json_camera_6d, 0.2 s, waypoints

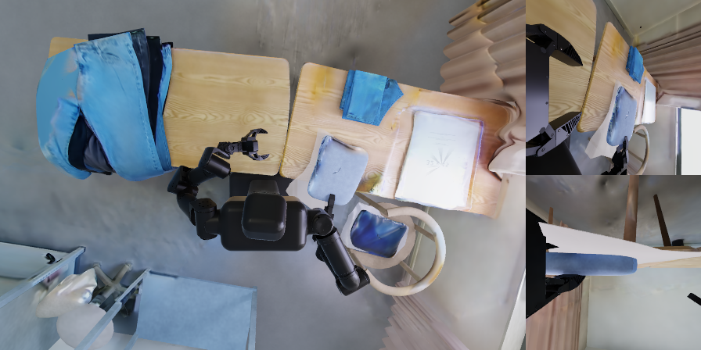R 355 101 1602, 21 -98 1, 3 -1 -100, 37. L 32 -149 1458, 80 -14 58, 8 99 13, 94. Camera 1600, 0 13 -99
{"right": {"position": [0.355, 0.101, 1.602], "rotation": [-0.978, -0.206, -0.032, 0.035, -0.008, -0.999], "gripper": 0.037}, "left": {"position": [0.032, -0.149, 1.458], "rotation": [0.591, 0.063, -0.805, 0.077, 0.988, 0.134], "gripper": 0.094}}

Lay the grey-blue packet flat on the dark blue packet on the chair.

{"right": {"position": [0.355, 0.100, 1.600], "rotation": [-0.979, -0.201, -0.031, 0.033, -0.009, -0.999], "gripper": 0.000}, "left": {"position": [0.032, -0.149, 1.458], "rotation": [0.591, 0.063, -0.804, 0.077, 0.988, 0.134], "gripper": 0.094}}
